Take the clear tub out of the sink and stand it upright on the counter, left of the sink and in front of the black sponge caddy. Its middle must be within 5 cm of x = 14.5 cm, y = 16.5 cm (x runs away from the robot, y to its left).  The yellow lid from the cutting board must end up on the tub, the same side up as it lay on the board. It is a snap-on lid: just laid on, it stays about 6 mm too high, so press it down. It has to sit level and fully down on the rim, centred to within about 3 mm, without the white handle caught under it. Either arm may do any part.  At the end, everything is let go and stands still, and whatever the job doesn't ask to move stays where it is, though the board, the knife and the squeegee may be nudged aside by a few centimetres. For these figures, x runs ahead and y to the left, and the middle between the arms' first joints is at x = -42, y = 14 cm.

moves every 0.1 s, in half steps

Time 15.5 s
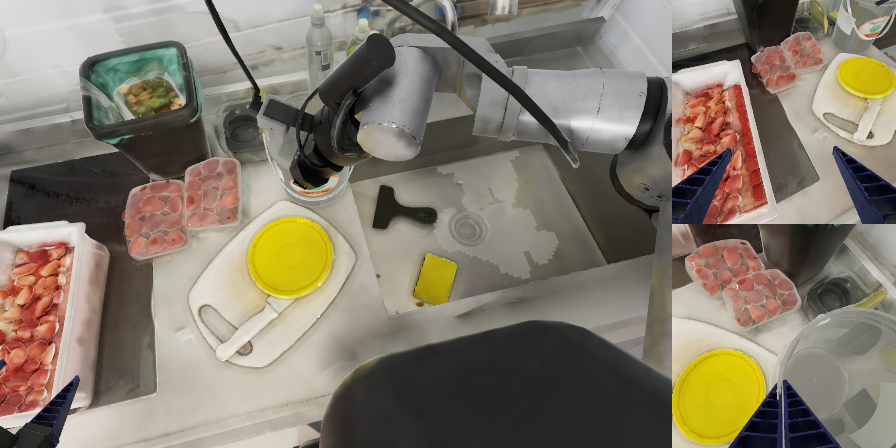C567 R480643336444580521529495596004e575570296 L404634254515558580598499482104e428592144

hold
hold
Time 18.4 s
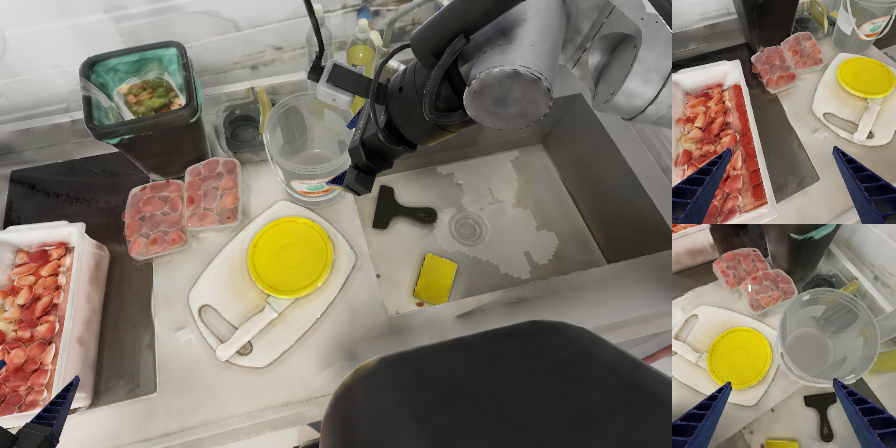C567 R500623329442579519529498596103e596562287 L404634254515558580598499482104e428592144

R512492495
R509494497499500502500
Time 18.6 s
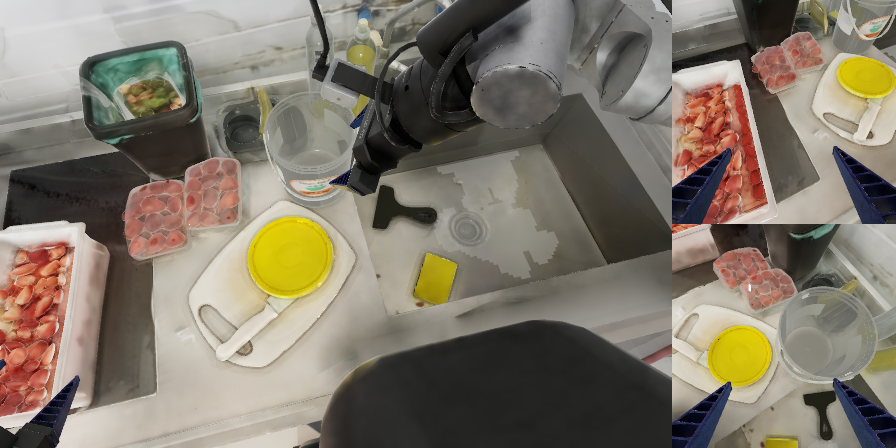C567 R501622329442579519529499596103e598562287 L404634254515558580598499482104e428592144

R509494497
R509496497
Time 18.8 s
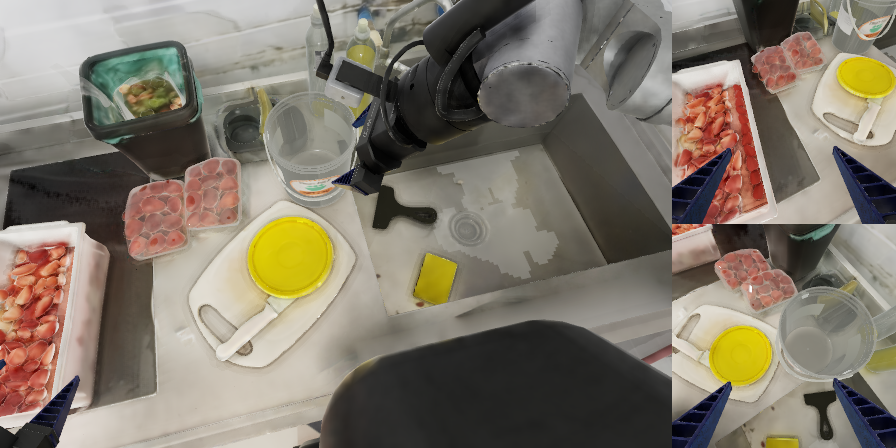C567 R502621329441579519529499596103e599562286 L404634254515558580598499482104e428592144

R508496496
R508496496
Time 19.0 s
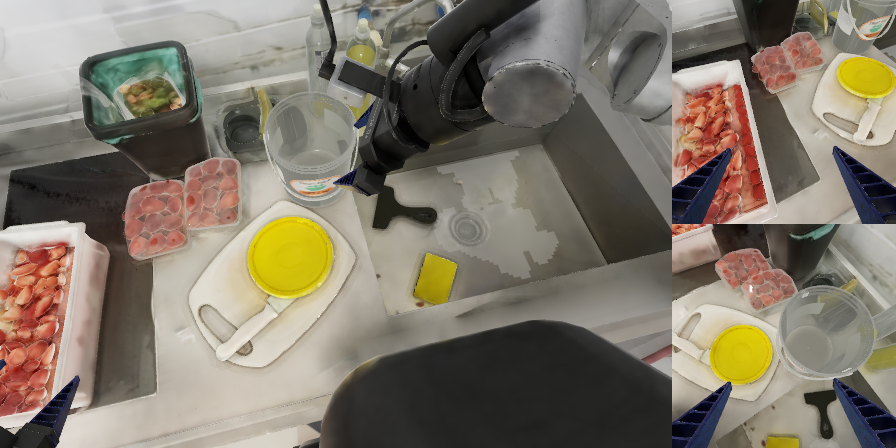C567 R503621328441579519529499596103e599562286 L404634254515558580598499482104e428592144

R507496498
R507496498
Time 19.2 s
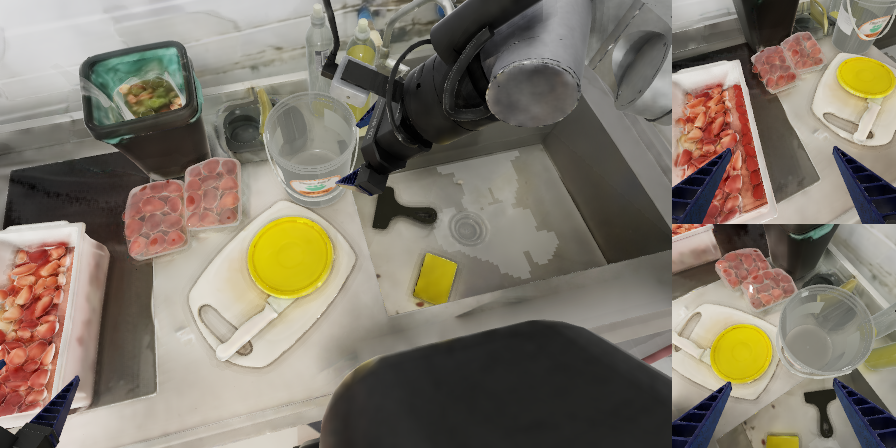C567 R503621328441579518529499596103e600562285 L404634254515558580598499482104e428592144

R505496497
R505496497
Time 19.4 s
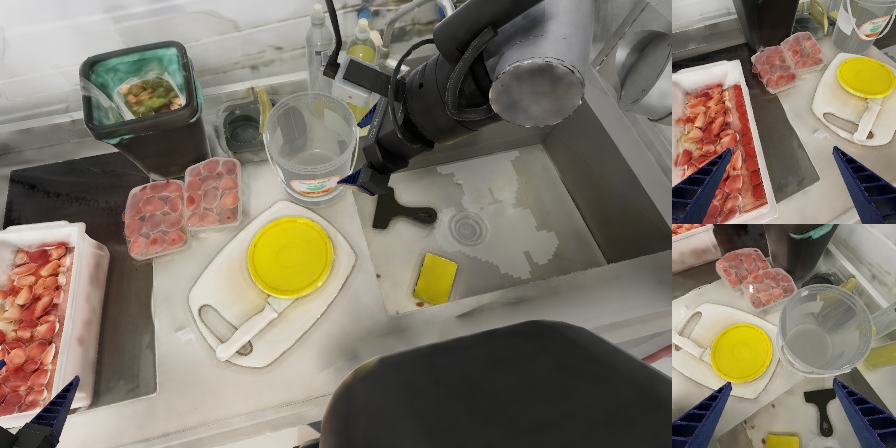C567 R504620328441579519529499596103e600562285 L404634254515558580598499482104e428592144

R505496497
R507496498
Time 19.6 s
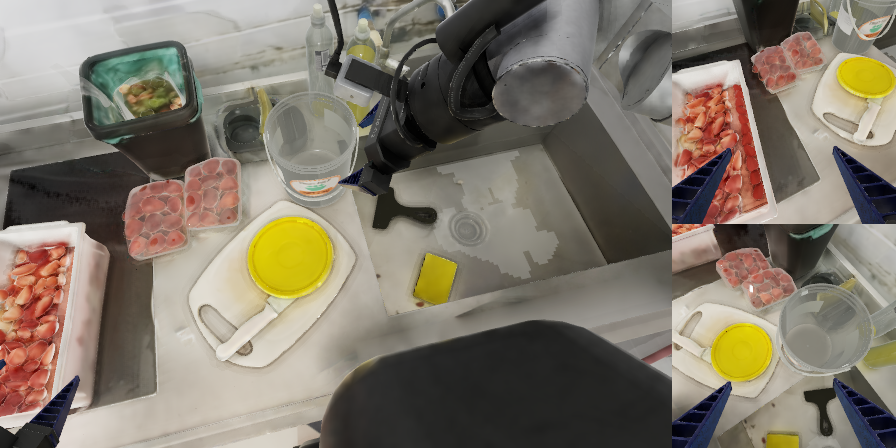C567 R504620328441579518529499596103e601562285 L404634254515558580598499482104e428592144

R507496498
R505496497498500499500
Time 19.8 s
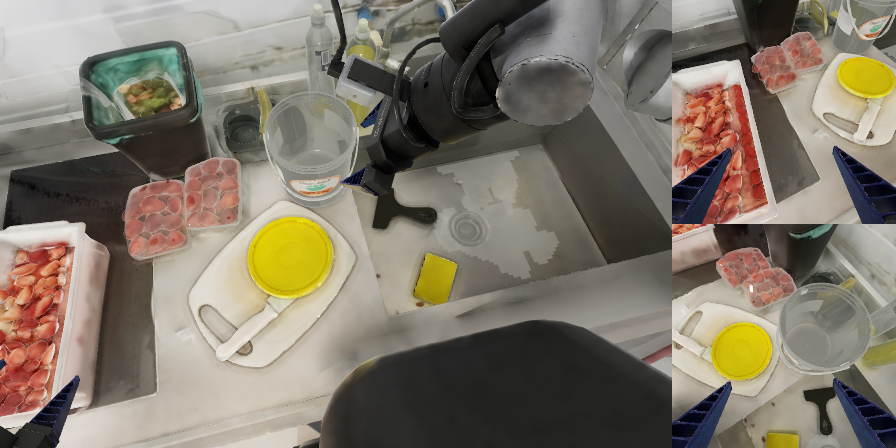C567 R505620328441579518529499596103e601562285 L404634254515558580598499482104e428592144

R505496497
R504496499
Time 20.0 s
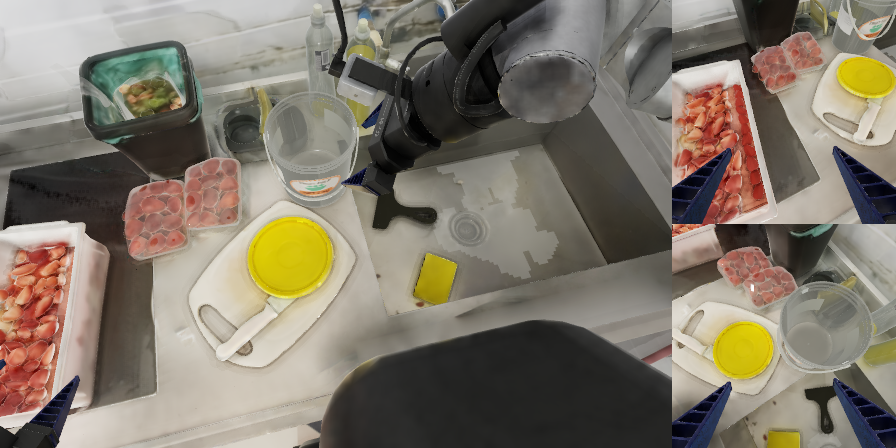C567 R505620327441579518529500596103e601562285 L404634254515558580598499482104e428592144

R505496497
R504498499
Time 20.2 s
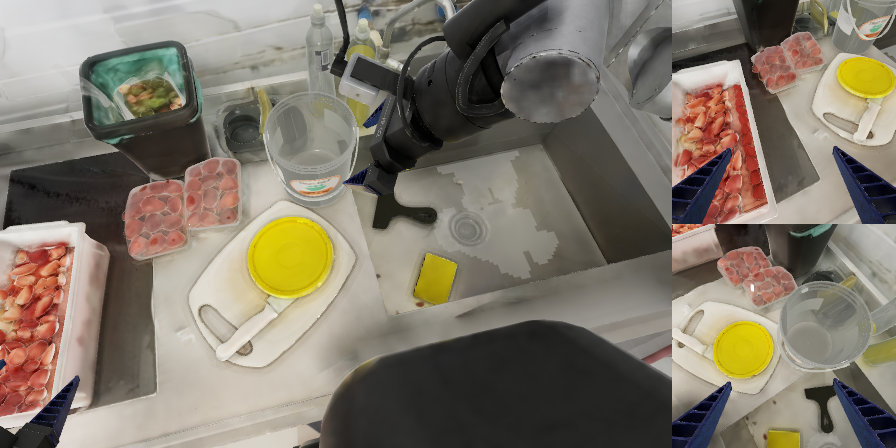C567 R506619327441579518529500596103e602562284 L404634254515558580598499482104e428592144

R503498499
hold
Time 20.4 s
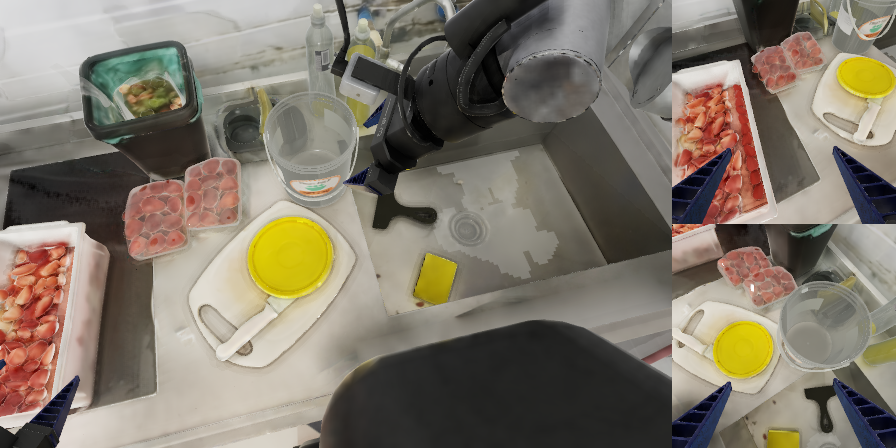C567 R506619327441579518529500596103e602562284 L404634254515558580598499482104e428592144

hold
R502506501e502504501
R503528503501502498500e501508504
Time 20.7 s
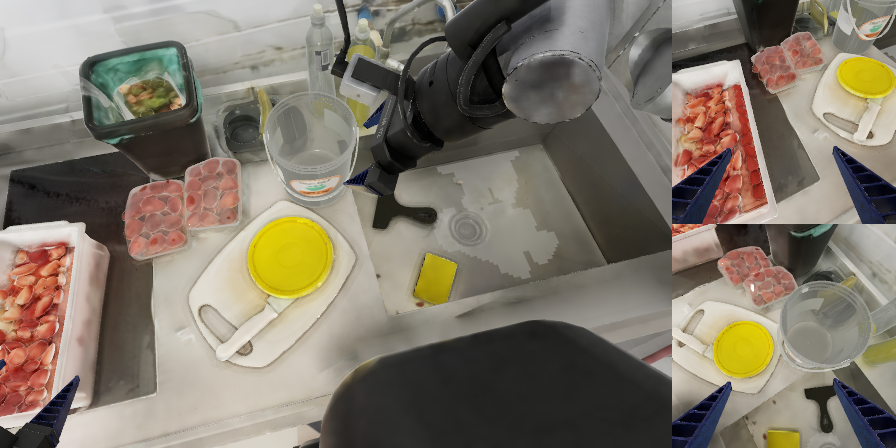C567 R506620328441579518529500596103e602562284 L404634254515558580598499482104e428592144

R505558504500506494500e497516510
R506582500501508490500e493524515
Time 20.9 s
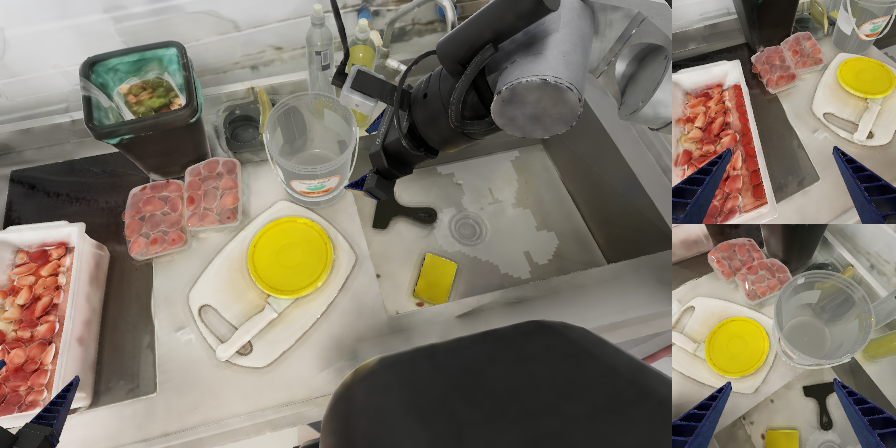C567 R507627329444580521532498595103e601564285 L404634254515558580598499482104e428592144

R503600490502506488500e490530518
R500608479501504490500e490536520
